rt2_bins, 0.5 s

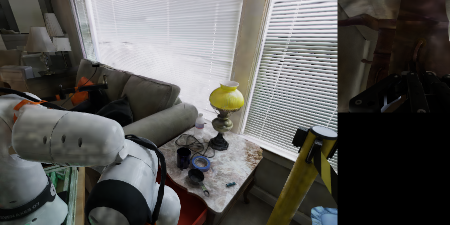R 321 38 -79, 48 86 -18, 9 15 98, 7. Camera 236 -437 728, 36 82 -45, 92 -40 0

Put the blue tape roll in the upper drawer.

0 128 128 128 127 128 128 156
